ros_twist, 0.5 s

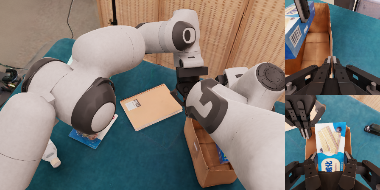R 565 -128 216, 26 20 -95, 55 -83 -2, 52. L 582 -26 152, -58 -35 -74, -52 86 0, 3. Camera -1 -119 1001, 55 25 -80, 42 -91 0

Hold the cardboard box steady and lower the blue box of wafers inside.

right_twist: {linear: {x: -0.002, y: 0.005, z: -0.110}, angular: {x: 0.00, y: 0.00, z: 0.00}}
right_gripper: {position: 0.012}
left_twist: {linear: {x: 0.000, y: 0.000, z: 0.000}, angular: {x: 0.00, y: 0.00, z: 0.00}}
left_gripper: {position: 0.000}
